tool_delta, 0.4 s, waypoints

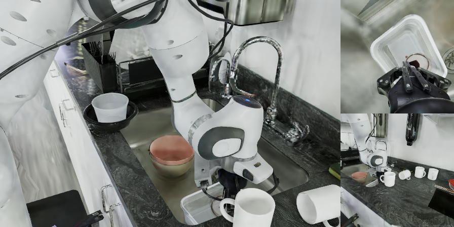R 153 696 658, -6 100 -5, 7 5 100, 8. Camera 727, 0 50 87, 100 0 0

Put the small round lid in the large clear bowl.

R501499502501501500514
